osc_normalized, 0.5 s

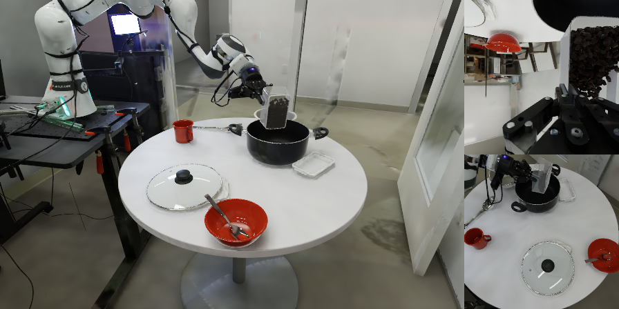R 769 3 234, 42 -83 -37, 89 45 1, 3. Camera 838 -971 549, -16 86 -48, 98 19 0

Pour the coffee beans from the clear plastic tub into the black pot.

[-0.019, 0.082, 0.035, -0.286, -0.113, 0.003, 1.00]
